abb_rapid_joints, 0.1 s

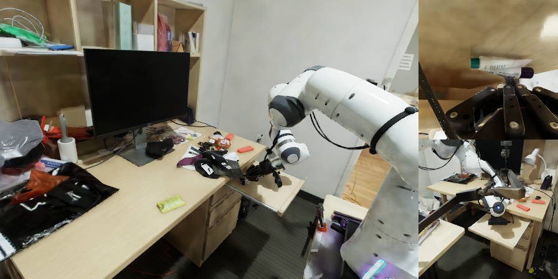R joints -14 73 -38 -99 115 100 -149, 512 -345 -52, 70 39 -60, -49 87 0, 0. Camera 178 585 590, 47 -78 -42, -83 -55 10
MoveAbsJ [-14.2,73.3,-38.1,-99.3,115.4,99.9,-149.5], vmax, fine, tool0;
g_MoveTo 0.0;

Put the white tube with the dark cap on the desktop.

MoveAbsJ [-15.3,73.2,-39.0,-101.2,114.6,97.7,-151.3], vmax, fine, tool0;
